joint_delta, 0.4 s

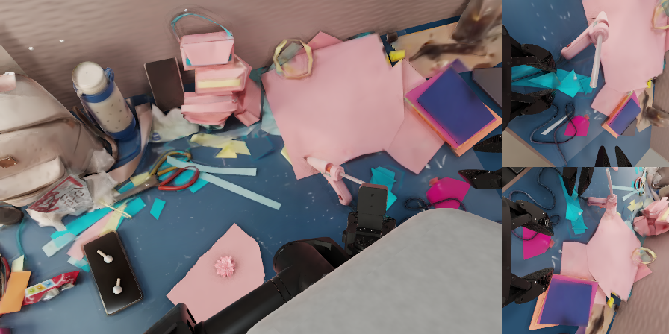R joints 55 -56 -39 -114 -33 29 39, 310 -468 106, 48 32 -82, 56 -83 0, 65. L joints -23 2 -75 -90 68 27 53, 272 -258 28, 43 -50 -75, -50 -83 26, 36. Camera 151 58 873, 34 -11 -93, -31 -95 0

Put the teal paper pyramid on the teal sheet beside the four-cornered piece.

R500500500500500500500501 L483502472512519472500499
